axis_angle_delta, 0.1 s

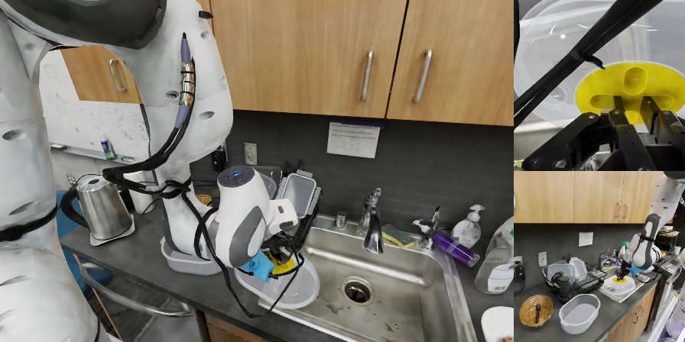R 409 -162 280, 33 -9 -94, 24 97 -1, 24. Camera -53 -329 820, 81 36 -47, 38 -92 -5

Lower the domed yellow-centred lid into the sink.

position: 1.6 -4.0 -0.4; rotation: 0.05 -0.43 -0.90 2.9; gripper: 0.0
